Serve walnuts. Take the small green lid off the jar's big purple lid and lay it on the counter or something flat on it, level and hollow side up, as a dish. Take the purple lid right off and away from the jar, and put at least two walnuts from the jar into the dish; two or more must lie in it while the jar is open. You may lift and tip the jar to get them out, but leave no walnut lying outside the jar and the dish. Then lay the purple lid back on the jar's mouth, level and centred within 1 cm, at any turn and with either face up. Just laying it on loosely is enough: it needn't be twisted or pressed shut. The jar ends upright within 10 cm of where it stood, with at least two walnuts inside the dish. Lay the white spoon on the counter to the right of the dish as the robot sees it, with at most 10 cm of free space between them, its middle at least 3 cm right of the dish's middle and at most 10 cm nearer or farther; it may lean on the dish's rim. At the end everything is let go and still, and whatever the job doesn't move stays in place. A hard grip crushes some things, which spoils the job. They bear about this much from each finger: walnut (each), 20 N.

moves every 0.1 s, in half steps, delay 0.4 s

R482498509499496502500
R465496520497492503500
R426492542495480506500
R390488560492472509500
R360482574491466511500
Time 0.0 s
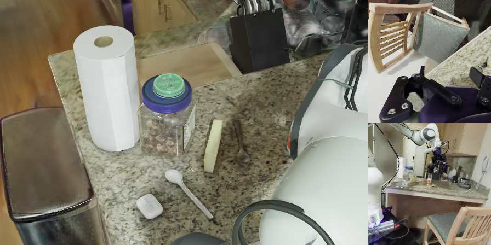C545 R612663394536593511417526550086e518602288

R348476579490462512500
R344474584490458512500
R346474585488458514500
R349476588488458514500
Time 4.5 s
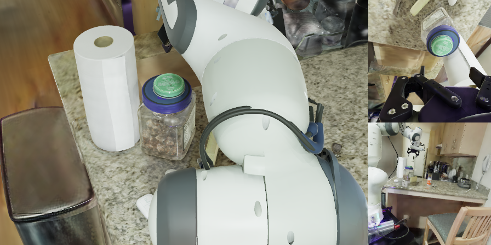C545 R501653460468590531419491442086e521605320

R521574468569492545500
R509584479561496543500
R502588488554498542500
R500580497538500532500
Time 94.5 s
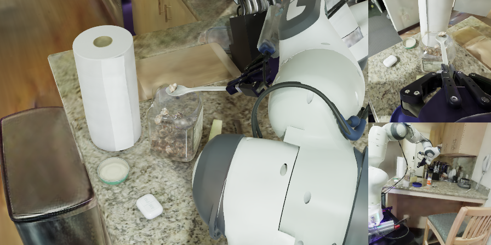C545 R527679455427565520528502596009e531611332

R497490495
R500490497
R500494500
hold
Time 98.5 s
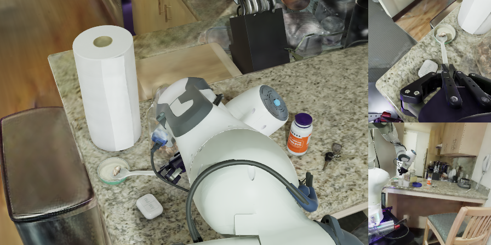C545 R489706418447582521545505589009e518602297

R474454528476502451491
R481468529480502462491
R485480527483502470491
R493492520488500483491
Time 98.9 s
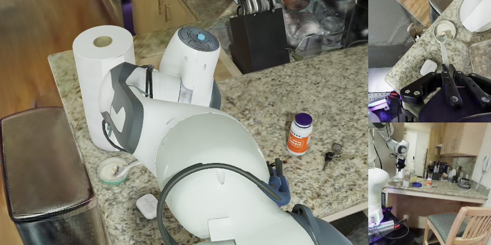C545 R483696420476596511546501589009e515602298

R498498514493500489491
R502500507497500495491
R504500501
R504500498
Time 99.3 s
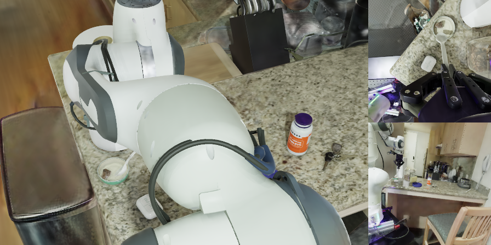C545 R479690423495600502548501588009e514603306

R503500497
hold
hold
hold
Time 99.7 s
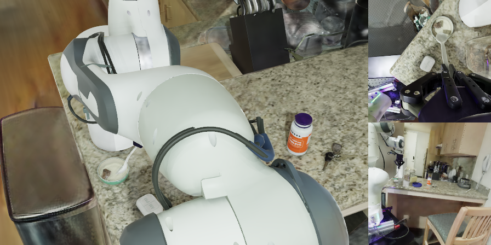C545 R479690424496600500548502587009e514603310

hold
hold
hold
hold
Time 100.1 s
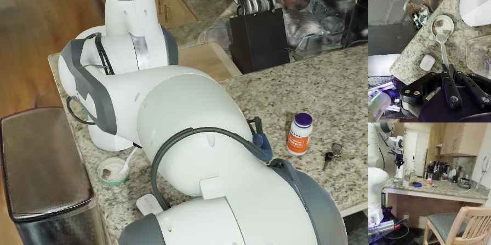C545 R479690424498600500548501588009e514603310

R505482497502498504491
R511464493505498509491
R520424488510498519491
R529390480514498530491
R537364471517498535491
R541354466520496538491
R541356469522494539491
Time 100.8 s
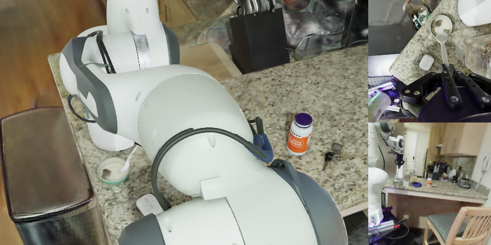C545 R480688425497600501548501588009e514603309

R542362478522494539491
R570400522517488535491
R597434565516482531491
R617474606511476527491
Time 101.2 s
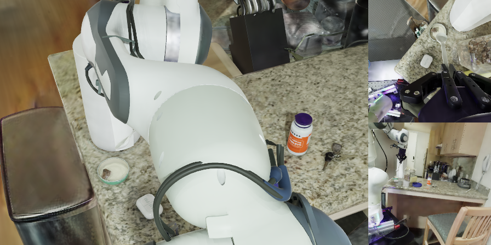C545 R485670423481598508549502587009e514602299

R624502635506472524491
R622516654505470519491
R615520661503470518491
R578530638496474502491
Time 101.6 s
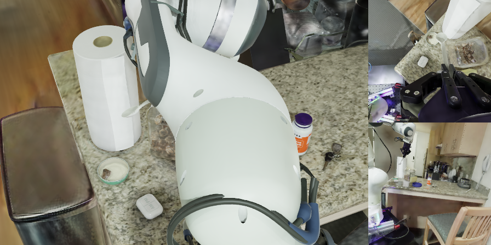C545 R497654425467593516545501589009e516602296

R541538610489478485491
R498546574483484470491
R469550550479488459491
R452550536479494454491
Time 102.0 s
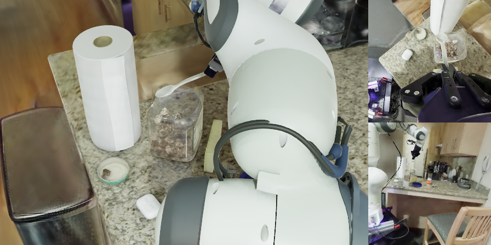C545 R517656443459590513534502594009e523604316

R447550529477496452491
R449544527477496452491
R454540530477496452491
R463532529481498461491
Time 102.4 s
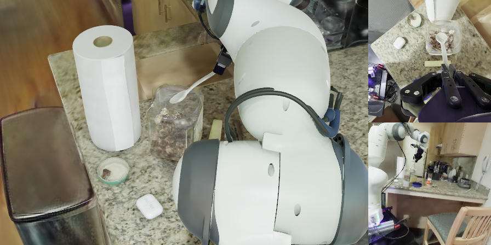C545 R519665453472596501527507596009e526611334

R469524531484498469491
R481514526491498482491
R489504522498500490491
R496498517
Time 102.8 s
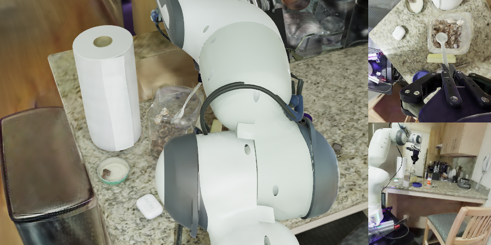C545 R512672454497599488527512595009e521617344

R497494510
R495494506
R493498505
R493500505
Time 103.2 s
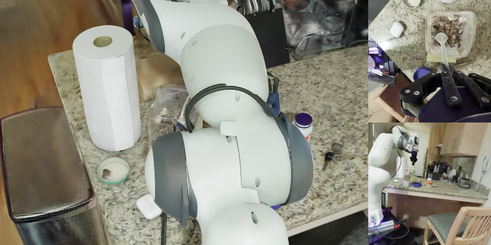C545 R509675457507598482528515595009e517624352

R495502503
R496504502
hold
hold
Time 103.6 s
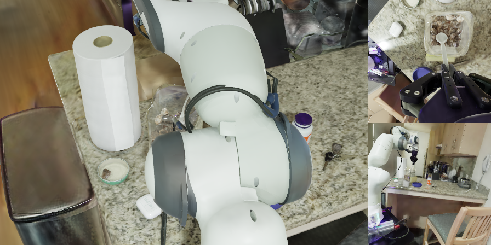C545 R509674457508598483529514595009e517624353

hold
hold
hold
hold
